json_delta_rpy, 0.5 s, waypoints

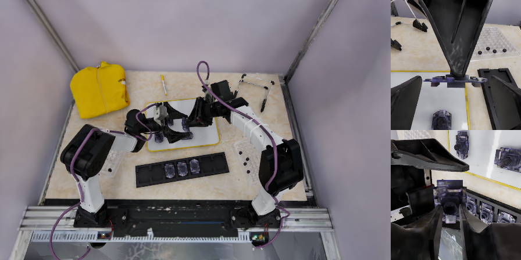R 345 -37 179, 23 73 -65, 6 -67 -74, 22. L 341 -22 162, 11 -99 9, -99 -10 4, 87. Camera -82 -48 931, 46 -2 -89, 0 -100 2

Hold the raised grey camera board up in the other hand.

{"right": {"position": {"x": -0.4, "y": -0.7, "z": -1.1}, "rotation": {"roll": -0.1, "pitch": 0.1, "yaw": 0.2}, "grip": 0.00}, "left": {"position": {"x": 1.6, "y": -1.2, "z": 3.7}, "rotation": {"roll": -0.4, "pitch": -0.9, "yaw": 0.0}, "grip": 1.00}}
